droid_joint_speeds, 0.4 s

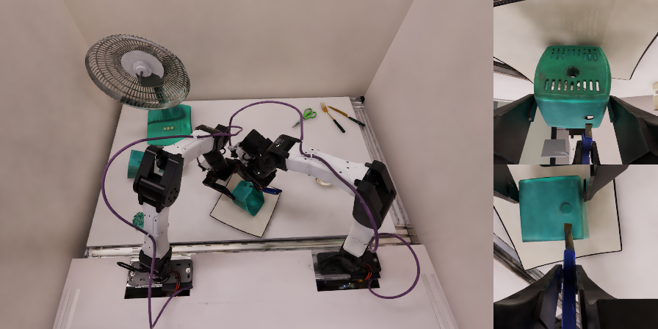R joints 50 99 84 -54 0 1, 235 -23 147, 22 29 -93, 77 -64 -1, 13. L joints -28 116 86 -64 26 -80, 265 48 84, -26 -35 -90, 79 -61 1, 77. Camera -210 42 964, 55 -3 -84, -5 -100 0

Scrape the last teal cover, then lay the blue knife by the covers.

[0.00, 0.00, 0.00, 0.00, 0.01, 0.00, 1.00, 0.00, 0.02, 0.04, -0.06, -0.01, 0.00, 0.34]
